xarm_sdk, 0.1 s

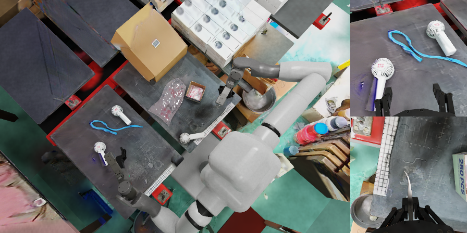R 245 -305 81, -6 23 -97, 97 24 0, 9. L 462 319 107, 77 -24 -59, -29 -96 1, 72. Camera 177 160 1357, 15 -15 -98, -74 -68 0
right.set_servo_cartesian([245.4, -304.7, 80.9, -179.7, -13.8, 103.9])
right.set_gripper_position(108)
left.set_servo_cartesian([462.5, 319.4, 107.3, 179.0, -53.5, -16.1])
left.set_gripper_position(850)

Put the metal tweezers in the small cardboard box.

right.set_servo_cartesian([250.0, -301.7, 82.3, -180.0, -14.4, 103.0])
right.set_gripper_position(59)
